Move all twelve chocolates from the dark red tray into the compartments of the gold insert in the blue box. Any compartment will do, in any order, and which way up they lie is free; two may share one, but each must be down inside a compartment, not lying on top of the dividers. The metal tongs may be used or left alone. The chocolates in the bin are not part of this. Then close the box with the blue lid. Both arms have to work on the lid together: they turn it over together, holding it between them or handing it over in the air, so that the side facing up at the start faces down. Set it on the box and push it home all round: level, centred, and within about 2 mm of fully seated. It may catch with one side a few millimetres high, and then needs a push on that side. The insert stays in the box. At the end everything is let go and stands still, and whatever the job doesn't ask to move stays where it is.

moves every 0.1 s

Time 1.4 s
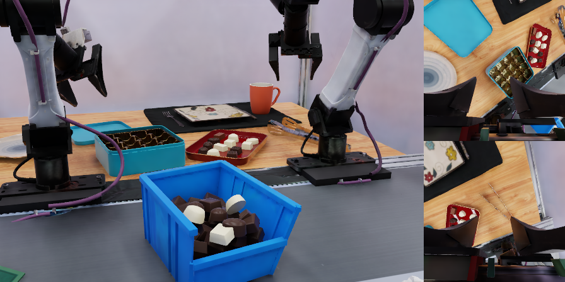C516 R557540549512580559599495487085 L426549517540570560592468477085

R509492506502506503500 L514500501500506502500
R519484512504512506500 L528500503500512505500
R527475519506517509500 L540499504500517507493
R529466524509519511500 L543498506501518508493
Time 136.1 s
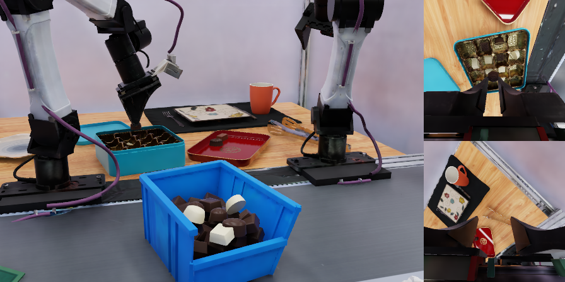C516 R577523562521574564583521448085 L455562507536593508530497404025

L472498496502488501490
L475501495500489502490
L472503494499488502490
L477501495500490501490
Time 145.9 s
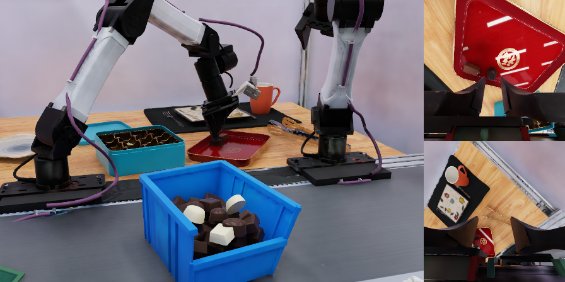C516 R577523562521574564583521448085 L505579533535594497498497400038

L501507502
L501508502
L500509501
L499509500
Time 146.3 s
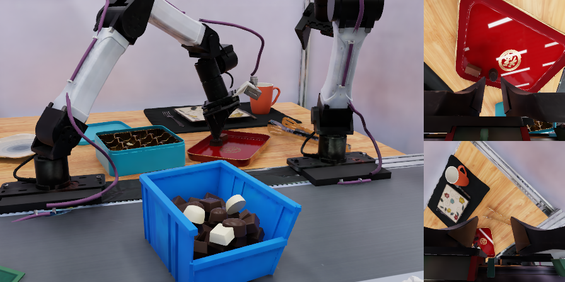C516 R577523562521574564583521448085 L506579534536593498498498400038

L498509499
L498508499
L498508498
L498507498
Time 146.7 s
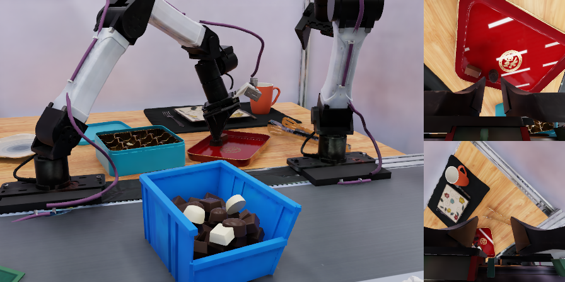C516 R577523562521574564583521448085 L506580534536593498498498400038

L498505498
L499502500
hold
hold
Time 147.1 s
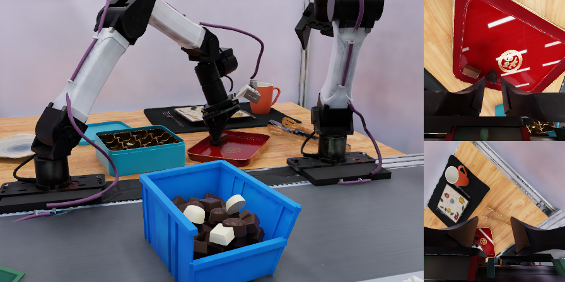C516 R577523562521574564583521448085 L506581534536593497498498400038

hold
hold
L500500499500500500477
L500500499500500500477
L500500499500500500483
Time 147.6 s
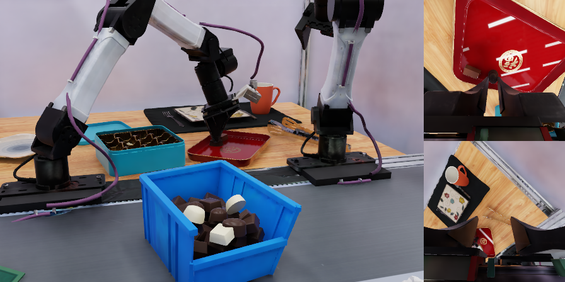C516 R577523562521574564583521448085 L506581534536593498498498400023

L499500499500500500494
L499500499500500500493
L499500500500500501493
L499487498
L498474498500500500504
L490461488500502500500
L484448479501505500490
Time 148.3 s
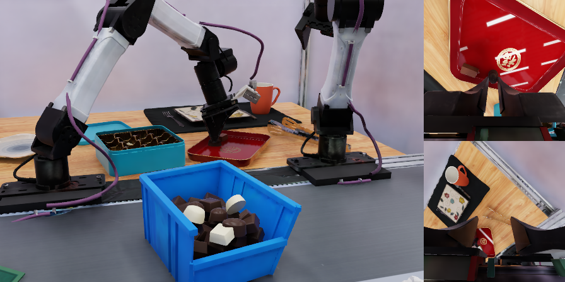C516 R577523562521574564583521448085 L504580532534594496498496400023

L479443472502506498490
L476445466503508498504
L478458468502508498500
L478471466501509499500
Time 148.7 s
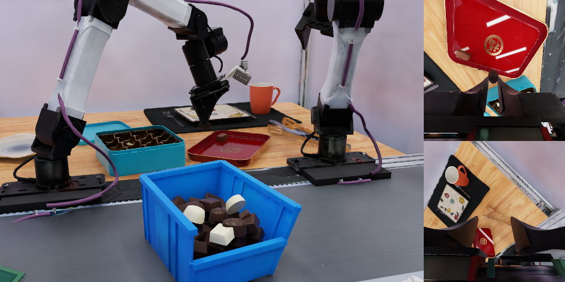C516 R577523562521574564583521448085 L498567524535593496494499400023

L476481464500509499500
L477484466500508499500
L478482466501508498500
L480482468502509497500
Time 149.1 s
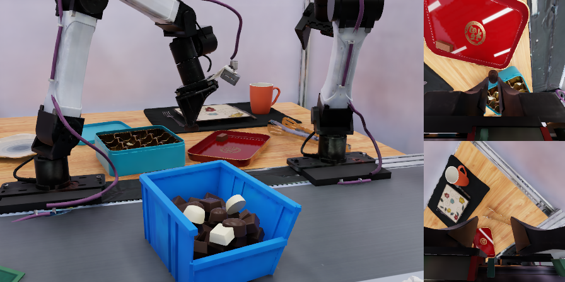C516 R577523562521574564583521448085 L490565514533594493489496401023

L480486469502508497500
L483490472502508497500
L487492477502507497500
L490494481502507496500
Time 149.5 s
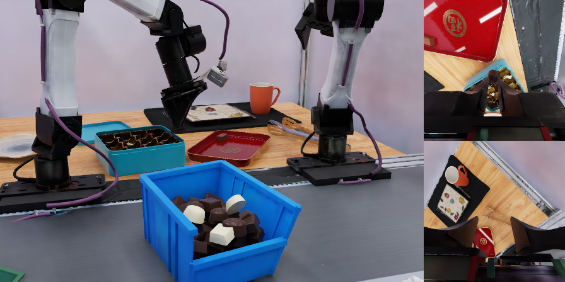C516 R577523562521574564583521448085 L482564503532594490484496401023

L493495485502506496500
L498493492503505496500
L501495495503504496500
L502496497503503496500
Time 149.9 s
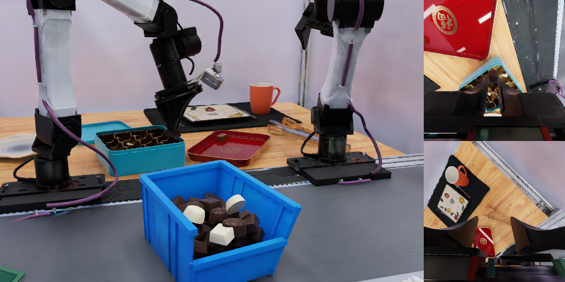C516 R577523562521574564583521448085 L480565500532594490482496402023

L500499496502503496500
L500498496502503496500
L501497497503503496500
L502497497503503496500
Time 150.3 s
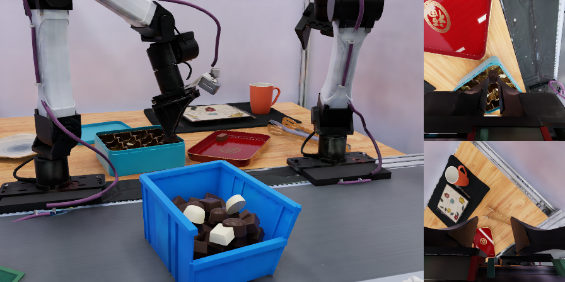C516 R577523562521574564583521448085 L478568498532594490481495402023

L503496498503503496500
L504494499502503496500
L504493501502502496500
L504492501502502497500
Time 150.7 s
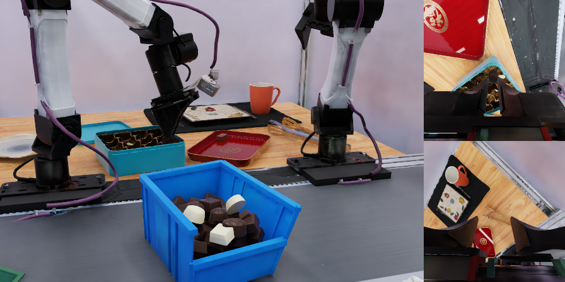C516 R577523562521574564583521448085 L478568497532594490481496402023

L504492501502502497500
L504492501502502497500
L503492501502502497500
L503494501502502498500
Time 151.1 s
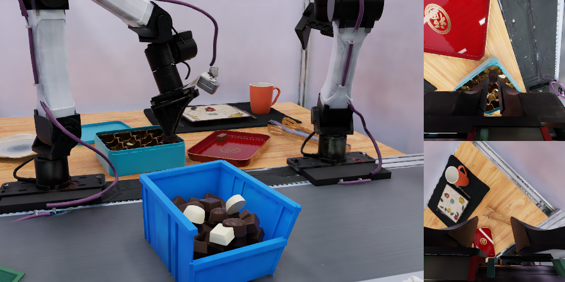C516 R577523562521574564583521448085 L478567498534594491480498402023

L502497501
hold
hold
hold
